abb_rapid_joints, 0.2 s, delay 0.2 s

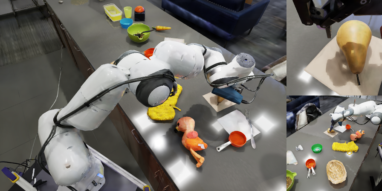R joints -27 49 -10 -74 28 140 -47, 703 -436 55, 37 -3 -93, -8 -100 0, 88. Camera -54 -322 781, 55 30 -78, 48 -87 0
MoveAbsJ [-26.8,49.5,-9.7,-73.9,28.0,140.0,-46.7], vmax, fine, tool0;
g_MoveTo 88.0;

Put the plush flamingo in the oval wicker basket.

MoveAbsJ [-28.2,29.9,-10.3,-92.3,21.6,131.4,-57.0], vmax, fine, tool0;
g_MoveTo 87.6;
